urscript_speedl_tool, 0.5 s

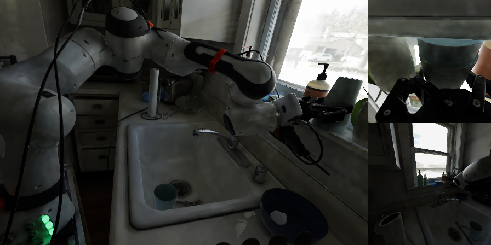R 484 138 541, 96 -26 10, -11 -1 99, 78. Camera 479, 5 42 91, 99 -11 0

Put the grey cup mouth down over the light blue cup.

speedl(in_tool([0.021, 0.000, -0.007, 0.00, 0.00, 0.00]), a=5)
rq_move(145)
